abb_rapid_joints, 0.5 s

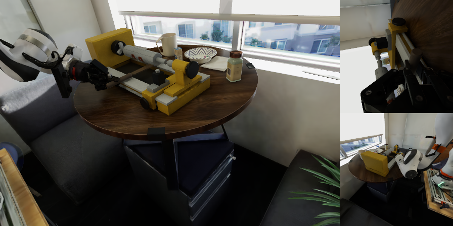R joints 9 17 20 -136 -86 98 69, 517 9 61, 45 -85 -28, -1 31 -95, 20. Camera 218 -588 370, 54 59 -60, 67 -73 -11
MoveAbsJ [9.3,16.6,19.5,-136.0,-86.0,98.5,69.4], vmax, fine, tool0;
g_MoveTo 19.7;

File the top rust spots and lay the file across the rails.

MoveAbsJ [9.5,16.4,19.8,-136.2,-85.5,98.5,67.3], vmax, fine, tool0;
g_MoveTo 0.1;
